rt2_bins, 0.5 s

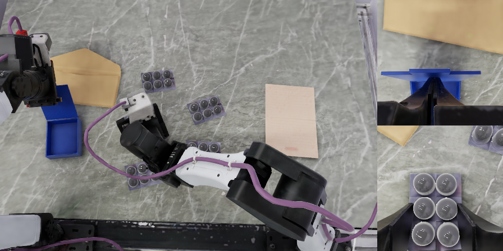R 292 116 32, 76 41 -51, 48 -88 1, 50. L 331 327 99, 47 7 -88, 14 -99 0, 0. Camera 15 -10 833, 33 0 -94, 3 -100 1

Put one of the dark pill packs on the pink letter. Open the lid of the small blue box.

0 128 128 128 128 128 128 122 139 127 128 124 147 129 145
